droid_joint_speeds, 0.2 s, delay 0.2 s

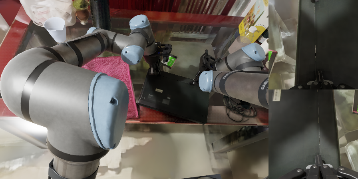R joints -95 -106 -125 -30 114 -70, 495 -369 48, 17 39 -90, 92 -39 1, 0. L joints -113 -131 -79 -59 65 90, 563 -209 49, -16 -39 -91, -92 40 -1, 0. Camera 67 14 762, 50 -10 -86, -11 -99 6

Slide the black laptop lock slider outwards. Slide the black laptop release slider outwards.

[0.00, 0.04, 0.01, -0.04, 0.00, 0.00, 1.00, 0.00, 0.02, 0.01, -0.03, 0.00, 0.00, 1.00]
